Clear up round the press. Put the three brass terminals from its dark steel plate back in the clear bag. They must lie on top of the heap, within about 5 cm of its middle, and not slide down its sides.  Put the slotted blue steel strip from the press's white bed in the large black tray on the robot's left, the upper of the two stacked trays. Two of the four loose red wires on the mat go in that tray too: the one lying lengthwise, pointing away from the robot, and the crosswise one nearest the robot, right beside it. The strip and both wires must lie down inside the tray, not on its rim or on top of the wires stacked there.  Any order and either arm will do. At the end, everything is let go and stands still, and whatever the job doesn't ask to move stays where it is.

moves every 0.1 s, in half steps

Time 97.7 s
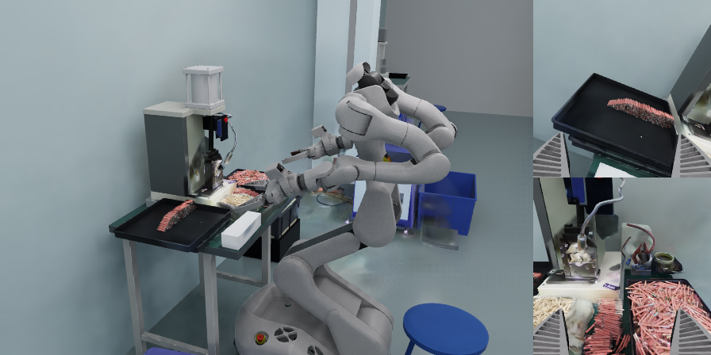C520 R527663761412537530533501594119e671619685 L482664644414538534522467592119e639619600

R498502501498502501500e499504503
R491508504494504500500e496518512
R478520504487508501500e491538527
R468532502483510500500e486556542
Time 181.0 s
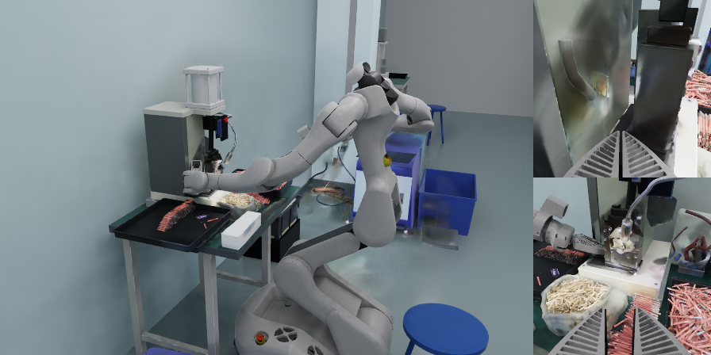C520 R514669755411546499499499600030e673624747 L432690744495540591600500506000e502627618

L503506501500502500505
L503504501500502500505
L503500503500500500505
L505502502500500500505
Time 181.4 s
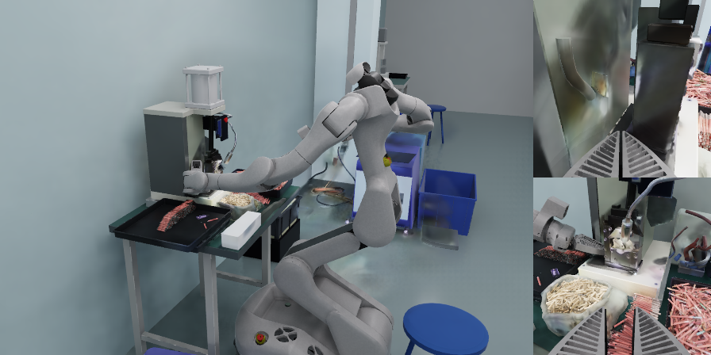C520 R514669755411546499499499600030e673624747 L432691745495540591600500505000e502627619

L504506499500500500505
L501508497499500498505
L499508498499500498505
L503504501502502499505
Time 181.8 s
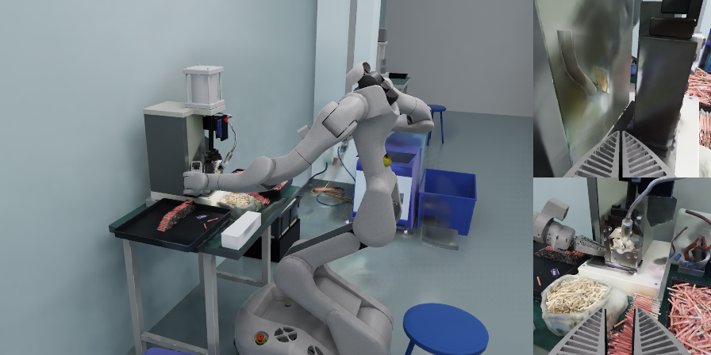C520 R514669755411546499499499600030e673624747 L432692744495541591600500506000e502627620

L504502500502502499505
L504504500500500500505
L504504500500500500505
L502508499500500500505
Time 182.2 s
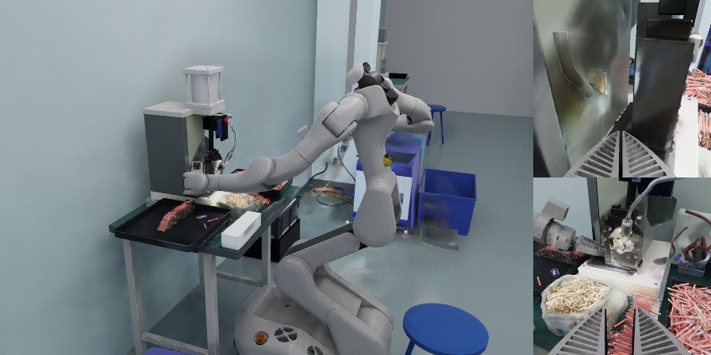C520 R514669755411546499499499600030e673624747 L432692745495540592600500505000e502627620

L501508497500500500505
L500500500500500500505
L500500500500500500505
L500502500500500500505
L500502500500500500505
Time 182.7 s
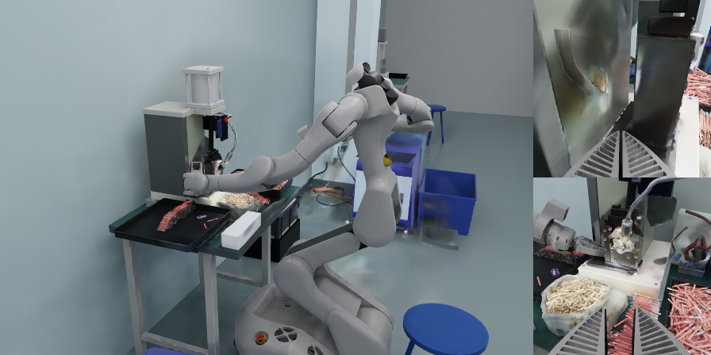C520 R514669755411546499499499600030e673624747 L432692745495540592600500505000e502627620

L500502500500500500505
L502502499500500500505
L502502499500500500505
L500502500500500500505
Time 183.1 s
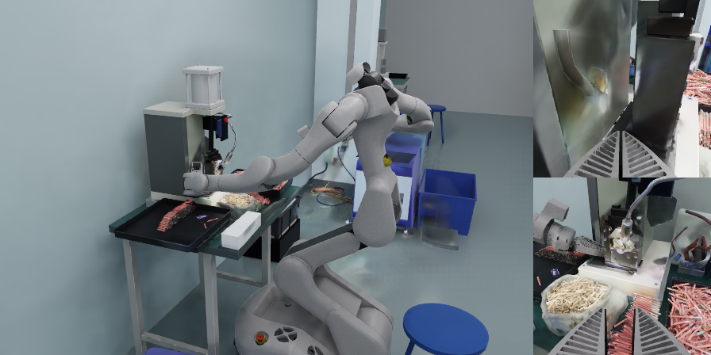C520 R514669755411546499499499600030e673624747 L432692745495540592600500505000e502627620

L499502498500500500505
L500500500500500500505
L500500500500500500505
L500500500500500500505
L500500496500500500505
L502500493500500500505
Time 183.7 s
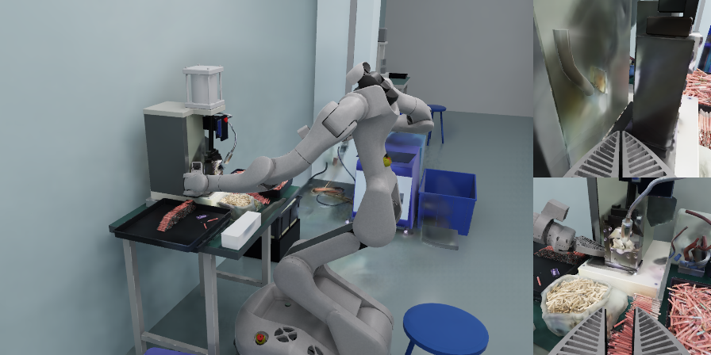C520 R514669755411546499499499600030e673624747 L432692745495540592600501505000e502627620

L500500489500500500505
L500500489499500498505
L500500489499500498505
L502498489500500500505
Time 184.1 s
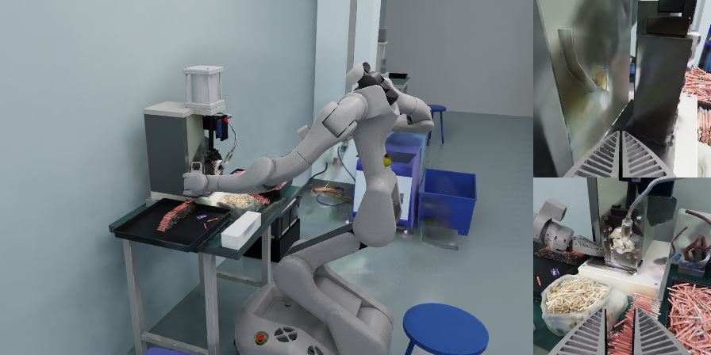C520 R514669755411546499499499600030e673624747 L432692743495540591600501505000e502627618

L502498489502500499505
L502500489501500497505
L503498490499500498505
L503498490500500500505
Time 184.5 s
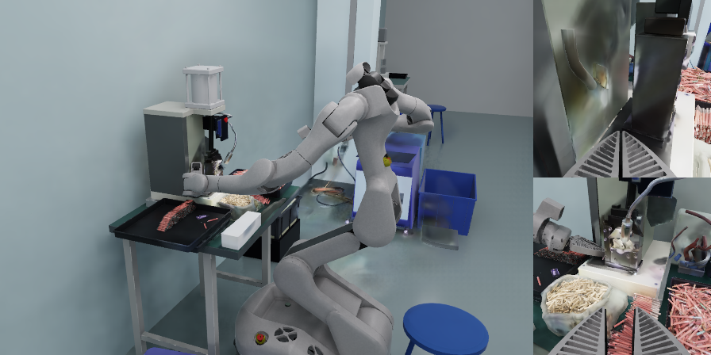C520 R514669755411546499499499600030e673624747 L433692741495540591600500505000e502628616

L500498489502500499505
L500498489502500499505
L500494489502500499505
L501490491500500500505
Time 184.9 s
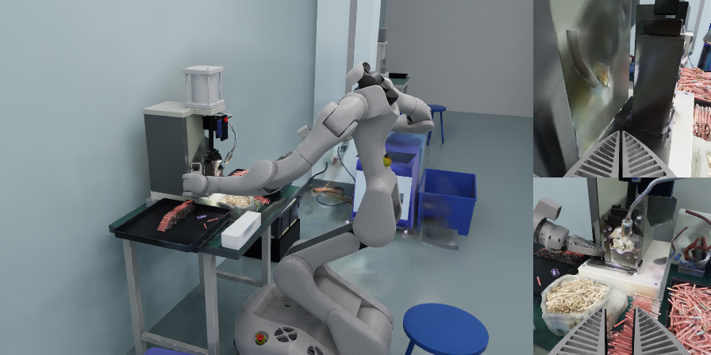C520 R514669755411546499499499600030e673624747 L432691739495540591600501505000e503628615

L508484488495504498529
L515482483490508497529
L514484486489508500516
L510486487489508500500
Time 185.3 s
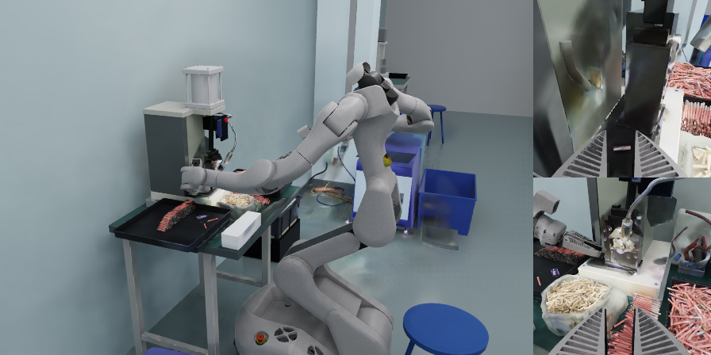C520 R514669755411546499499499600030e673624747 L435689737500546589600500501028e502627612

L506492493494504500500
L499492498
hold
hold
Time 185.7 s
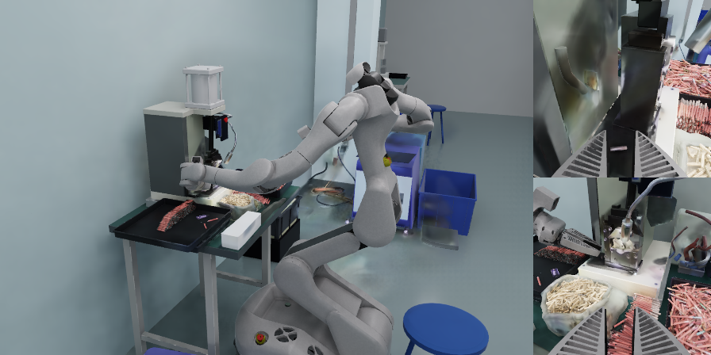C520 R514669755411546499499499600030e673624747 L435688736501548588600500499028e502626611

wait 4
L499502503502496499500
L498506507502492499500
L503508507499492498500
L503506507499492498500
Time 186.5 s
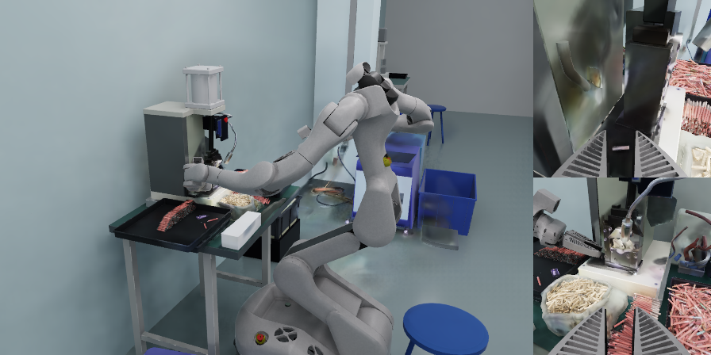C520 R514669755411546499499499600030e673624747 L435689737496548588600500505028e503628610

L501504508502490499500
L504506509502492499500
L505510507499494498500
L503508507500494500500
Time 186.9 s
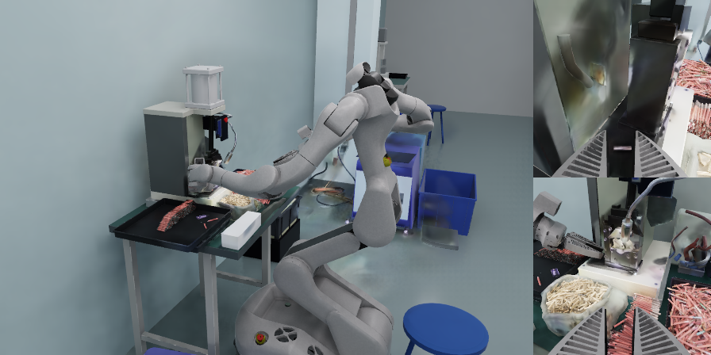C520 R514669755411546499499499600030e673624747 L434690738490548587599500511028e506631609

L504504509
L507506506
L503506503
L501508502
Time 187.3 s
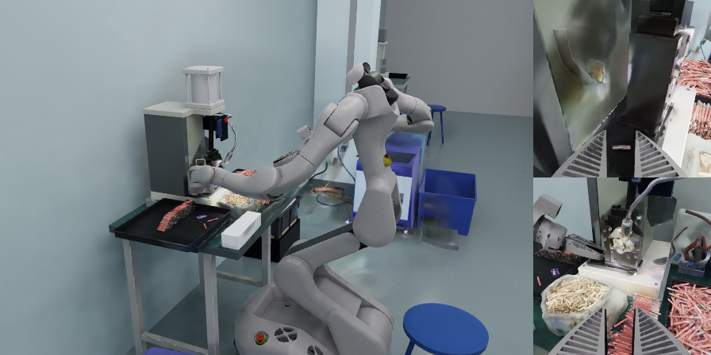C520 R514669755411546499499499600030e673624747 L435692739490548587599500512028e506632609

L501504504
L504502505
L504502505
L503504503
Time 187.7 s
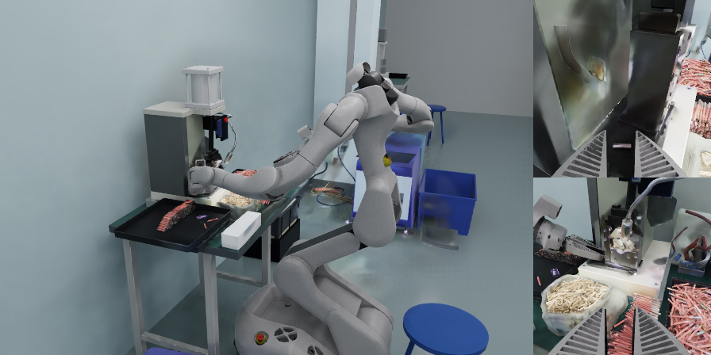C520 R514669755411546499499499600030e673624747 L434692739490548587599500512028e506632609

L503504503
L503504503
L503506503
L505506502
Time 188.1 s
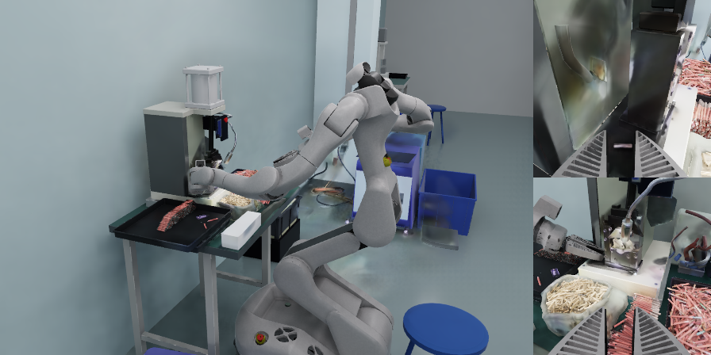C520 R514669755411546499499499600030e673624747 L434692739489547588599501512028e506632609

L500500500
hold
hold
hold
hold
L503502501
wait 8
L503498501
L503494501
L501496504
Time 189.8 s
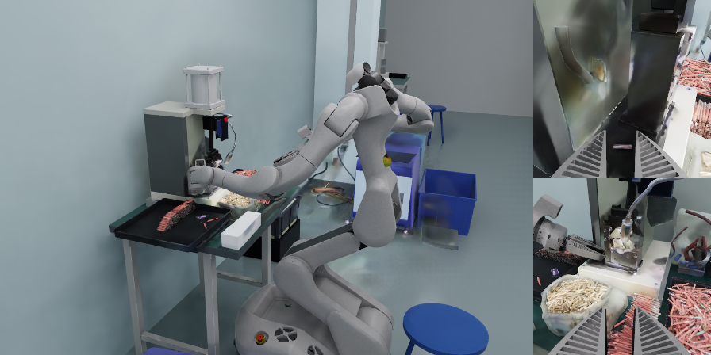C520 R514669755411546499499499600030e673624747 L434692739490548587599500511028e506632609

L500500504
hold
L499500503
L500502500
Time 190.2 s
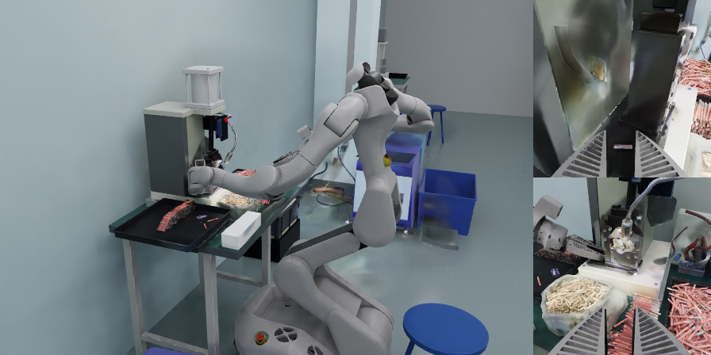C520 R514669755411546499499499600030e673624747 L434692739490548587599500511028e506632609

L500500500
hold
hold
hold
hold
L500502500
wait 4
L500502500500500500495
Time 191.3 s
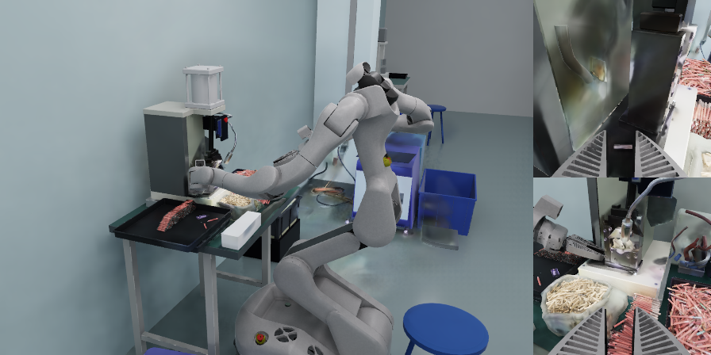C520 R514669755411546499499499600030e673624747 L434692739490547587599500511028e506632609

L500502500500500500495
L500502500500500500495
L502502499500500500495
L502502499500500500495
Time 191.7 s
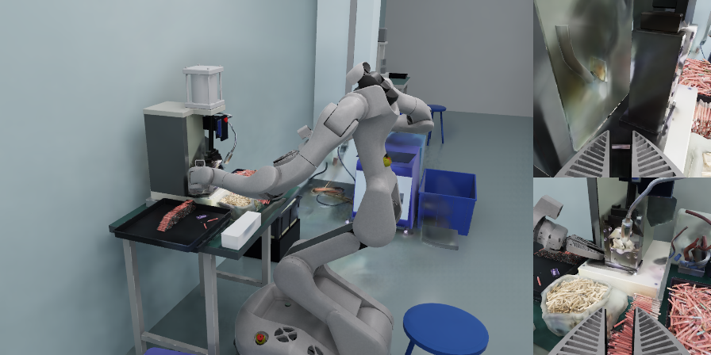C520 R514669755411546499499499600030e673624747 L434692739490547587599500511020e506632609

L502502499500500500495
L502500499500500500495
L500500500500500500495
L499502498500500500495
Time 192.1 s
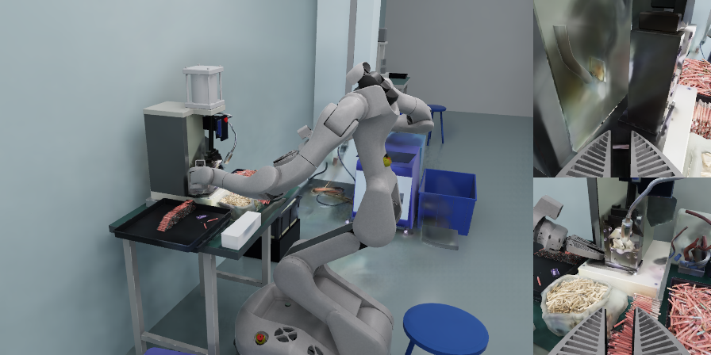C520 R514669755411546499499499600030e673624747 L434692739490547588599500511018e506632609

L499502498500500500495
L499500498500500500508
hold
hold
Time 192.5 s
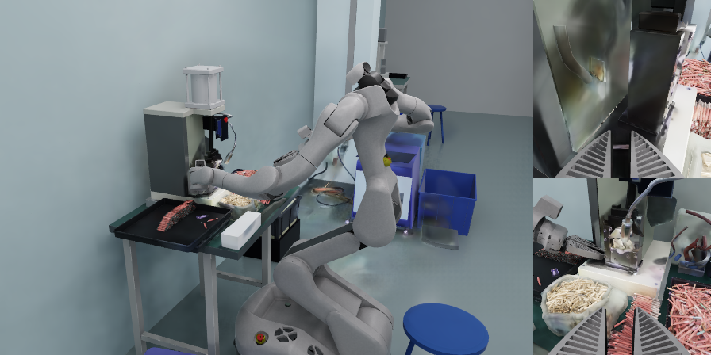C520 R514669755411546499499499600030e673624747 L434692739490547588599500511018e506632609

hold
L506484489
L513468478
L546470474493498498500
L578486474489496498500
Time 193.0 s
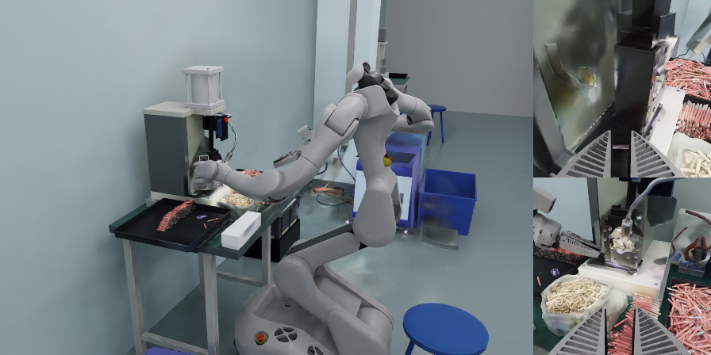C520 R514669755411546499499499600030e673624747 L441687736489550586599501512018e509633602

L604496474486496497500
L614502473483498496500
L613502475486498497500
L606500476486498497500
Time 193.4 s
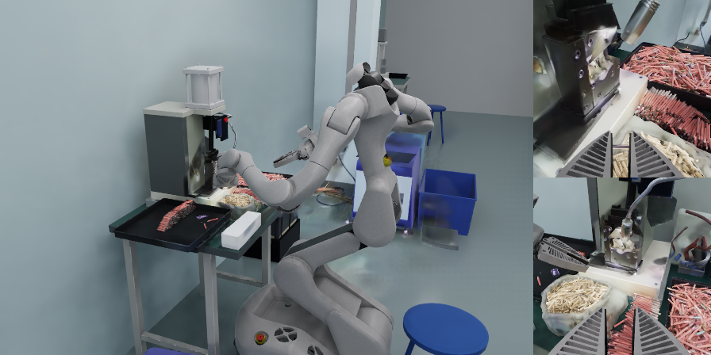C520 R514669755411546499499499600030e673624747 L463687731489559580599500514018e517638593

L595506480486498497500
L578506485489498498500e528522494
L549518489
L526528496
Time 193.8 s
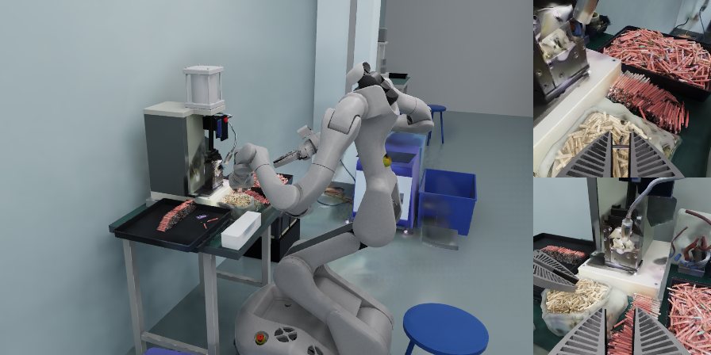C520 R514669755411546499499499600030e673624747 L476690728489565575599500515018e522641592

L508524499
L502516499
L496506500
L496502500
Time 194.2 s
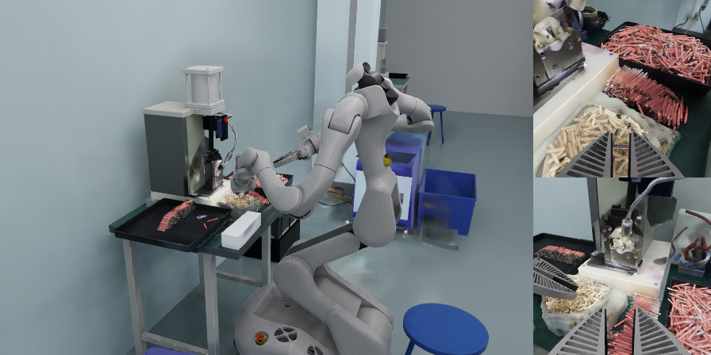C520 R514669755411546499499499600030e673624747 L478693728489565576599499515018e524642591

L494498500
L496498500
L496498500
L496498500
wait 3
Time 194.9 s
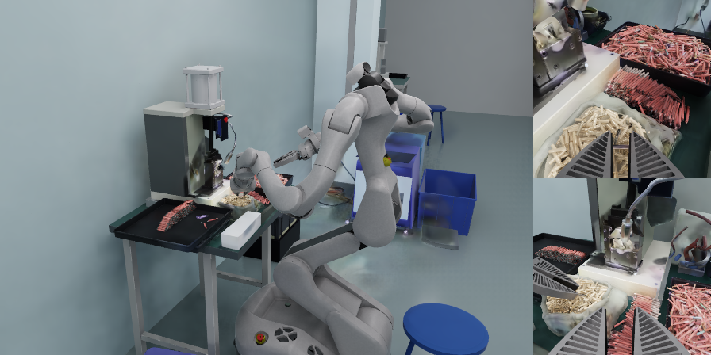C520 R514669755411546499499499600030e673624747 L477693728489565576599500515018e524642591

L498498501500500500514
L498496501500500500513
L499478498501498502508
L500460496503496501500
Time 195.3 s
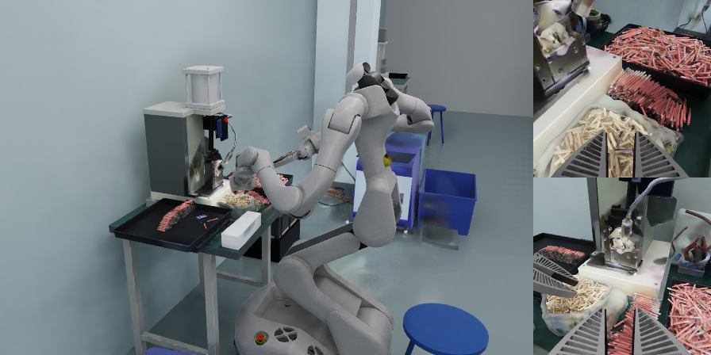C520 R514669755411546499499499600030e673624747 L476690727487564576599501516030e524642590

L509438484504496499500
L514424475504496499500
L524434452504496500500
L532452429504494500500
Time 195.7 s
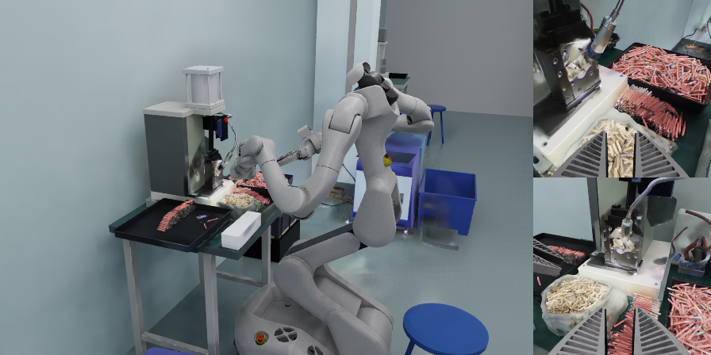C520 R514669755411546499499499600030e673624747 L476675720482561578598502521030e528641585

L541474428503496497500
L542484438502498495500e549486440
L535488452e539484451
L521492462500498500500
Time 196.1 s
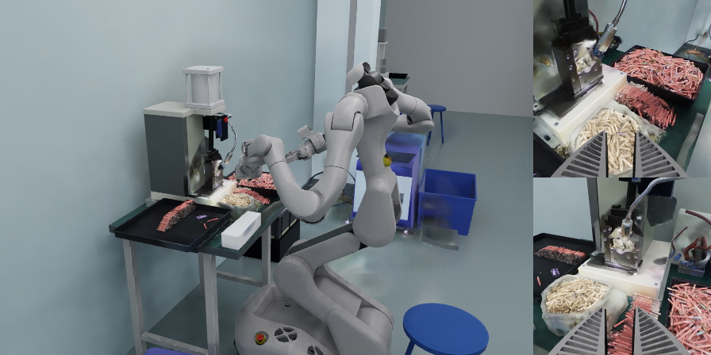C520 R514669755411546499499499600030e673624747 L481670708480559578597501524030e537640575

L518494476
L520500486
L513500495
L511500500e499490492
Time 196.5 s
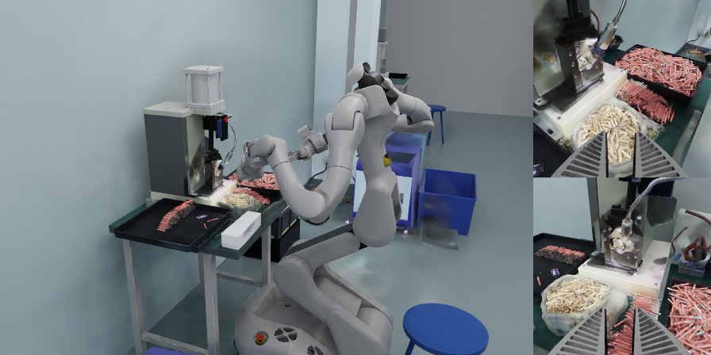C520 R514669755411546499499499600030e673624747 L483669705480559578597500524030e540639572

L508498503e497492493
hold
hold
hold
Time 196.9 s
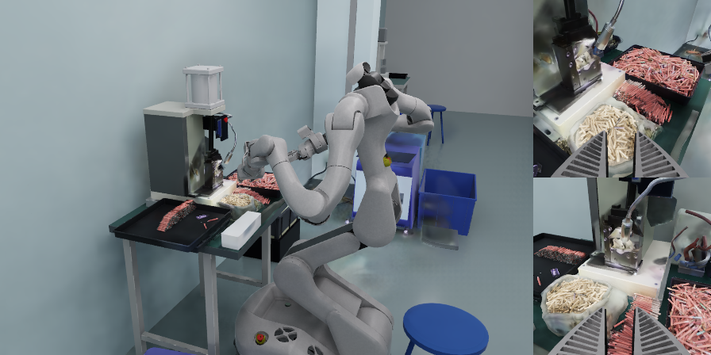C520 R514669755411546499499499600030e673624747 L484669705481559578597500524030e540638572

hold
hold
hold
hold
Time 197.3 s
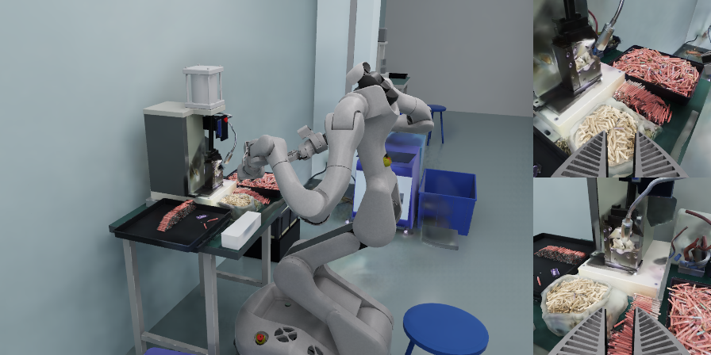C520 R514669755411546499499499600030e673624747 L484669705481559578597500524030e540638572

hold
hold
hold
hold
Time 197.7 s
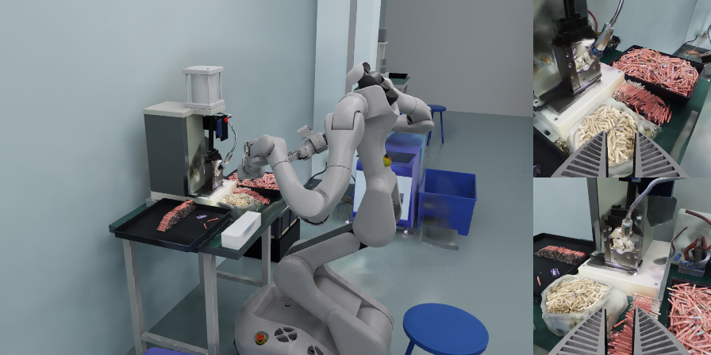C520 R514669755411546499499499600030e673624747 L484669705481559578597500524030e540638572

hold
hold
hold
hold
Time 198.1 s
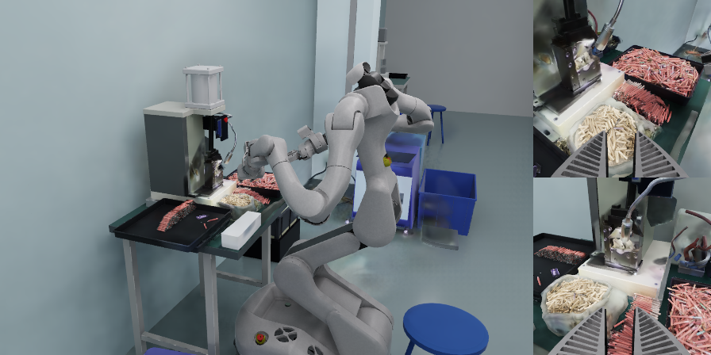C520 R514669755411546499499499600030e673624747 L484669705481559578597500524030e540638572

done
